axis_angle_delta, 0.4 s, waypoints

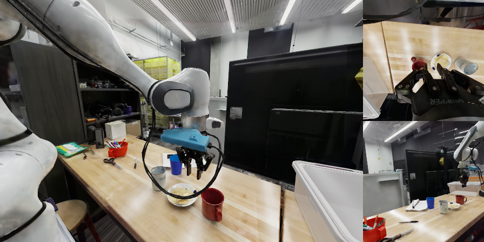R 361 -257 199, 3 0 -100, 1 100 0, 36. Camera -20 -447 481, 82 52 -22, 54 -84 0

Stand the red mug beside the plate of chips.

position: -0.9 -0.1 0.0; rotation: -0.16 0.93 0.34 1.8; gripper: 3.6
